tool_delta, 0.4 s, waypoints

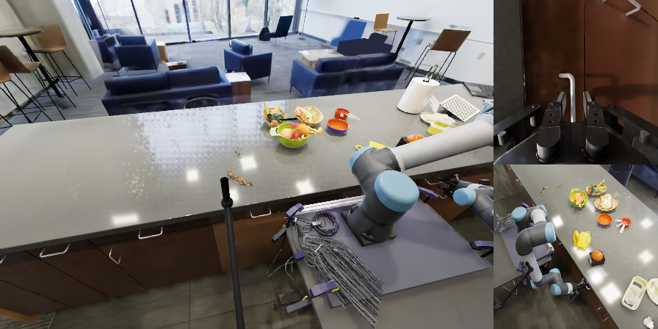R 1077 816 718, 2 58 81, 12 81 -58, 26. Camera 721, 0 68 73, 100 0 0

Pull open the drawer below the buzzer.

R500498506500499499487
